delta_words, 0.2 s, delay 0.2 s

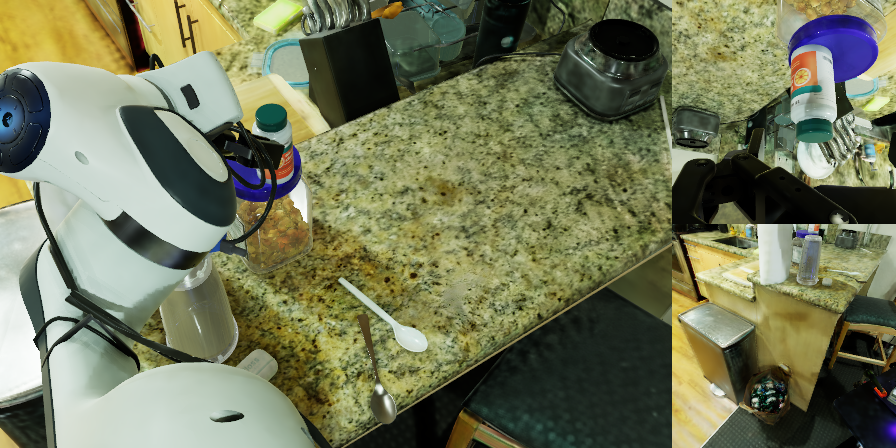R -101 533 552, 31 67 68, -91 -1 42, 88. Camera 839, 1 78 63, 100 -2 0

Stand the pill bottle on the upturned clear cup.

R right 5 down 1 away 8 tipnear 2 tipleft 1
